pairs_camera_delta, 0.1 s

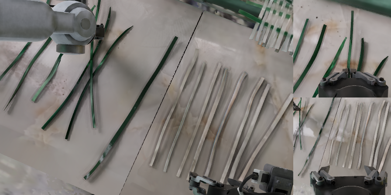R 134 169 784, -21 -12 97, 95 21 23, 89. L -151 -178 1038, 1 -11 99, 100 5 -1, 6. Camera 956, 0 -29 -96

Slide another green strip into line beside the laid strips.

R: position x=+0 y=+0 z=+0 grip=+1 | L: position x=+14 y=+12 z=-11 rotation rx=+0.0 ry=+1.0 rz=+3.0 grip=-6
